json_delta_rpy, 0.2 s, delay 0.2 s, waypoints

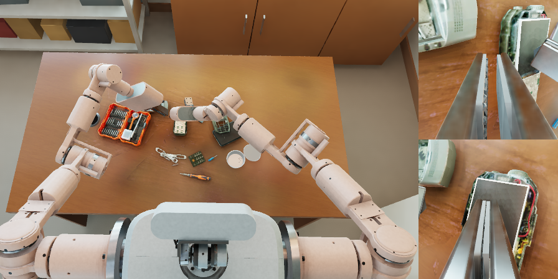R 560 103 38, 40 39 -83, 20 -92 -33, 0. L 564 170 42, -1 -57 -82, -3 -82 57, 5. Camera -28 -7 1246, 37 0 -93, 1 -100 1

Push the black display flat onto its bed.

{"right": {"position": {"x": -4.4, "y": 4.4, "z": -1.0}, "rotation": {"roll": 0.1, "pitch": 0.5, "yaw": -0.1}}, "left": {"position": {"x": -0.1, "y": 0.2, "z": -0.4}, "rotation": {"roll": -0.4, "pitch": 0.4, "yaw": 0.4}}}
